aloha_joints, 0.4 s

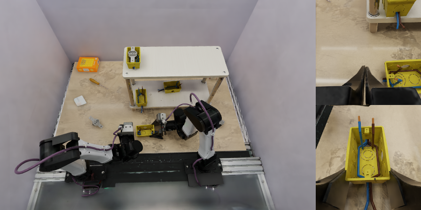R joints 26 112 20 69 -62 -20, 213 -40 32, 0 98 -19, 100 0 -2, 60. L joints -76 87 24 21 -72 -39, 211 86 80, 97 0 -23, 0 -100 -2, 0. Camera -166 -26 983, 50 -6 -87, -7 -100 3
[-1.328, 1.514, 0.412, 0.371, -1.248, -0.688, 0.00, 0.457, 1.954, 0.343, 1.213, -1.081, -0.350, 0.70]

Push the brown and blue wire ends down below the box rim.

[-1.320, 1.615, 0.513, 0.316, -1.268, -0.745, 0.00, 0.457, 1.954, 0.343, 1.213, -1.081, -0.350, 0.23]
